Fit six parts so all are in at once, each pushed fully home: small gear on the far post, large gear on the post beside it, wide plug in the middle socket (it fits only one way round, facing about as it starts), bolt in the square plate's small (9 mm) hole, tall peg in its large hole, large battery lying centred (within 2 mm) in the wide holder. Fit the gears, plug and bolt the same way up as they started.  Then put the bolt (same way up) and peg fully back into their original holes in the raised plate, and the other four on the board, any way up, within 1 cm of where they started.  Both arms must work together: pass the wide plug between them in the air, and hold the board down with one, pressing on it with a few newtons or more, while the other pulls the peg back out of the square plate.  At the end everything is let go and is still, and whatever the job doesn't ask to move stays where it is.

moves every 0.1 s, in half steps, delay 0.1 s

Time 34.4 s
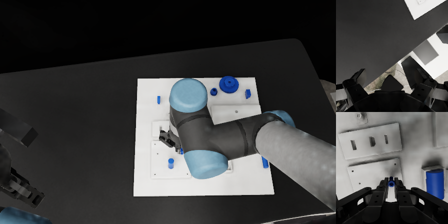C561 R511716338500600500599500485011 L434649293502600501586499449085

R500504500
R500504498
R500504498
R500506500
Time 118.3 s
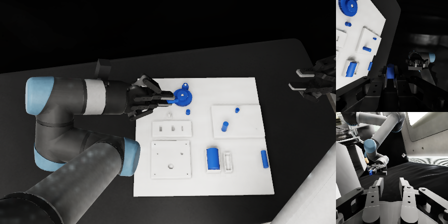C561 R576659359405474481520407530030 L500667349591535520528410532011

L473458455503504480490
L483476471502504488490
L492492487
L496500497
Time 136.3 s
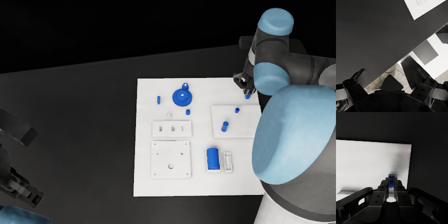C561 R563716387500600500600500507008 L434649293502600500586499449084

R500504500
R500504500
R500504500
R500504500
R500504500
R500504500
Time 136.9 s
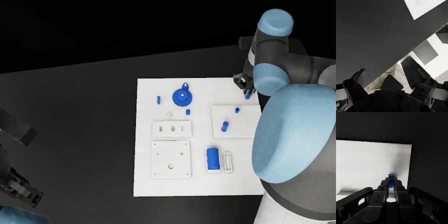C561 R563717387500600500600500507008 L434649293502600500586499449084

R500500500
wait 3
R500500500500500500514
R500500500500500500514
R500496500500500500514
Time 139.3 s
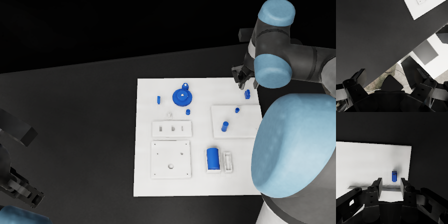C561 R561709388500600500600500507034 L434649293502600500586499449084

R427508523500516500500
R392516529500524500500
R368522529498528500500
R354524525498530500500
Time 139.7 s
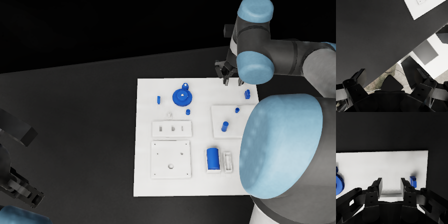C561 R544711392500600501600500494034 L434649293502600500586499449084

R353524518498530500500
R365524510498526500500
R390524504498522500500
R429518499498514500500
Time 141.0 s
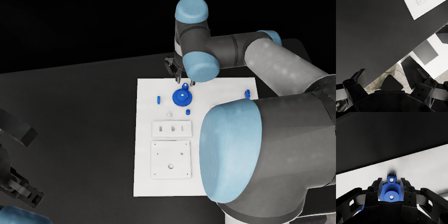C561 R515715395500600500597500474034 L434649293502600500586499449084

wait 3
R500506498
R501512496
R501516496
R500516498
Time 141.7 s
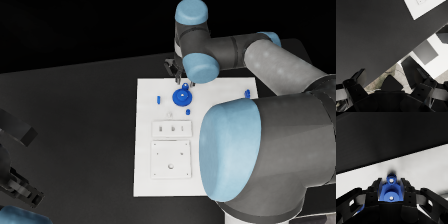C561 R515717395500600500597500474034 L434649293502600500586499449084

R500516500
R500514500
R500510500
R500506498
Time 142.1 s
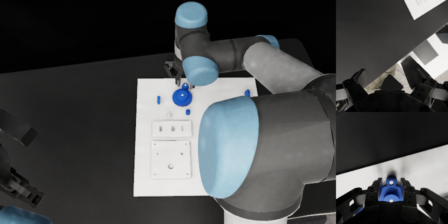C561 R515719395500600500597500474034 L434649293502600500586499449084

hold
hold
hold
hold
R500498500500500500466
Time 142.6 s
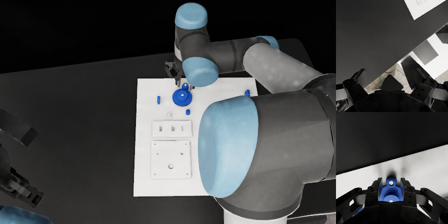C561 R515719395500600500597500474034 L434649293502600500586499449084

R500496500500500500466
R500496500500500500467
R500494502500500500482
R500494502500500500486
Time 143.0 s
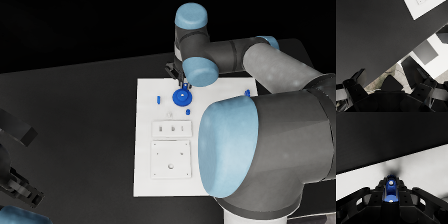C561 R515719394500600500597500474014 L434649293502600500586499449084

R500494502500500500486
R500492502500500500486
R499490504
R499482504
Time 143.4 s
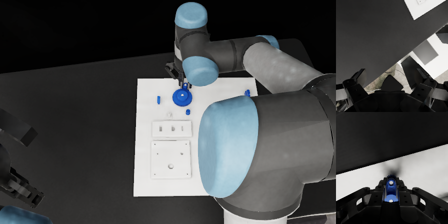C561 R515719395500600499597500474014 L434649293502600500586499449084

R499476504
R500466502
R500460502
R506452501
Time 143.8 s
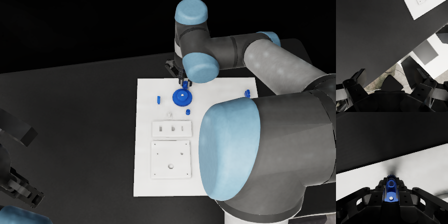C561 R515715394500600499597500474014 L434649293502600500586499449084

R514448500
R512462502
R508478503
R501490504
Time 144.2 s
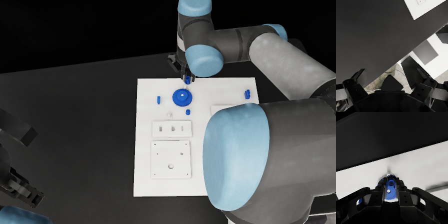C561 R516709394500600499597500474014 L434649293502600500586499449084

R502492502
R502492502
R502494502
R502496502
hold
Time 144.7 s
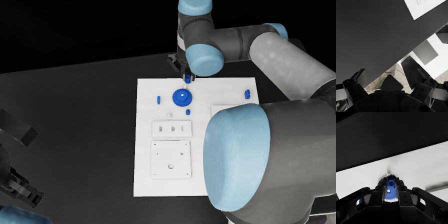C561 R517708394500600500597500474014 L434649293502600500586499449084

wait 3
R543518495
R624552476
R654566464
R600542474
R528512492
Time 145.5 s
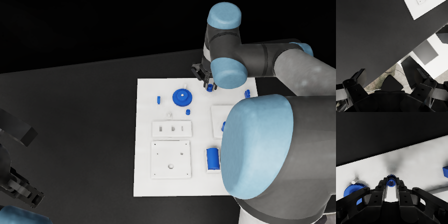C561 R537717390500600500597500474014 L434649293502600500586499449084

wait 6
R500506498
R500508498
R500510498
R498512498
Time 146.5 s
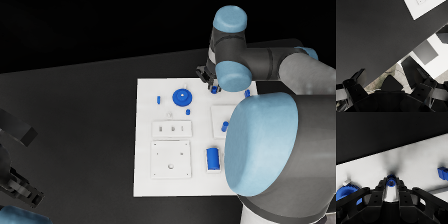C561 R537717390500600500597500474014 L434649293502600500586499449084

R500512498
R500512498
R500510498498500500514
R501508496500500500514
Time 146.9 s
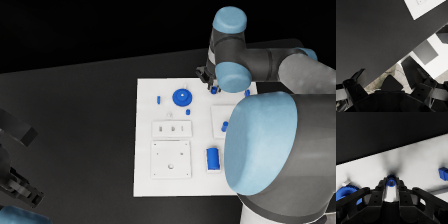C561 R537718390500600500597500474014 L434649293502600500586499449084

R500504498500500500514
R500498498500500500507
R500484500
R500476500
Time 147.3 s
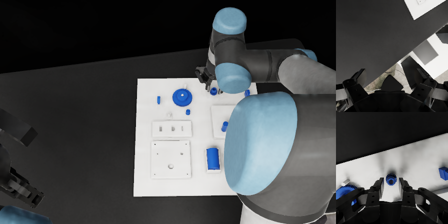C561 R537718390500600500597500474028 L434649293502600500586499449084

R492462501500500500524
R486456500500500500524
R488466500500500500523
R494484501500500500511
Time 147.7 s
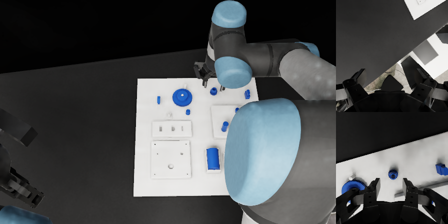C561 R536711389500600500597500474052 L434649293502600500586499449084

R498496502
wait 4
R452508494
R363528480
R329536470
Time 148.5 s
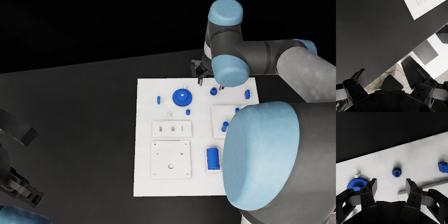C561 R526712388500600500597500474052 L434649293502600500586499449084

R388526478
R467510491
R500506500
R500506500
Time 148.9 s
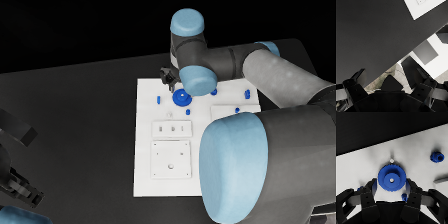C561 R512715386500600500597500474052 L434649293502600500586499449084

R502506500
R502504500
R500504500
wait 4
R500510498
R503520496
R503522496
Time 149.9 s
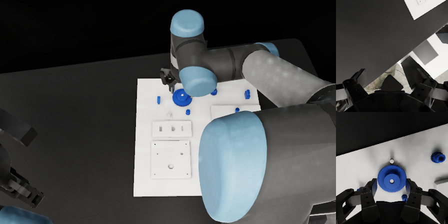C561 R512717385500600500597500474052 L434649293502600500586499449084

R502518498
R500510500
R500508498
hold
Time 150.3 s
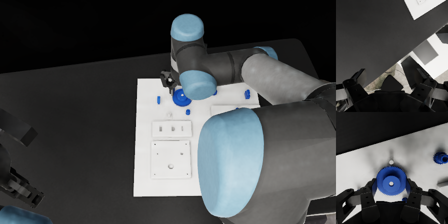C561 R512719385500600500597500474052 L434649293502600500586499449084

hold
R500498498500500500460
R500496498500500500460
R500496500500500500460
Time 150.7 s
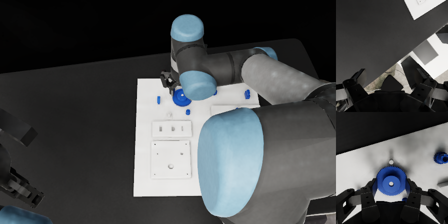C561 R512719385500600500597500474036 L434649293502600500586499449084

R500496500500500500464
R500496500500500500469
R500496500500500500469
R500492502500500500469
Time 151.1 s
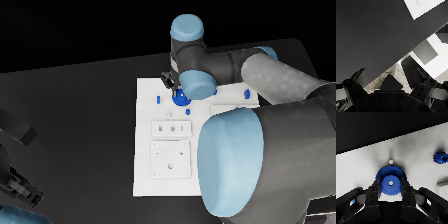C561 R512719385500600500597500474031 L434649293502600500586499449084

R500490502
R500484502
R500478502
R500468502
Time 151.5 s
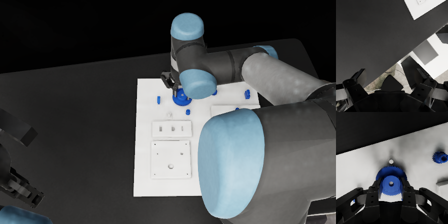C561 R512718385500600499597500474031 L434649293502600500586499449084

R500460502
R507452505
R513450508
R511464506
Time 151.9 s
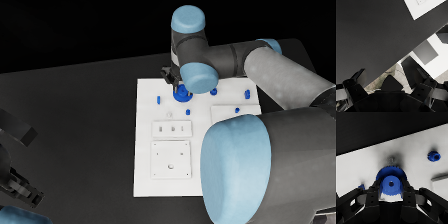C561 R513711386500600499597500474031 L434649293502600500586499449084

R506482503
R502494502
R502494502
R500494502
R500496502
hold
